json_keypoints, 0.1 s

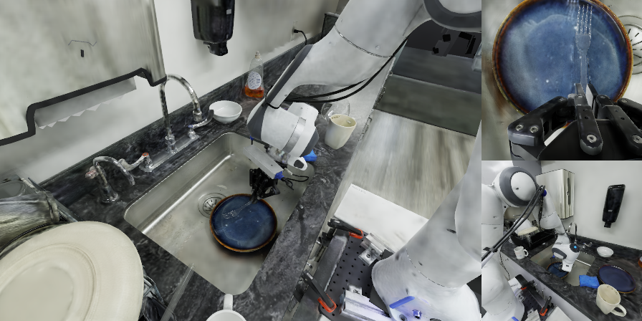R 452 -5 -75, 14 41 -90, 96 -29 1, 10. Camera 206 450 533, 43 -63 -65, -80 -60 5
{"arm": {"points": [435.4, -55.1, 32.8, 437.7, -1.0, -75.4, 466.3, -9.8, -75.0]}}

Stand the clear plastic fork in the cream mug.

{"arm": {"points": [428.6, -72.5, 84.3, 431.6, -33.3, -29.6, 450.6, -39.7, -29.5]}}
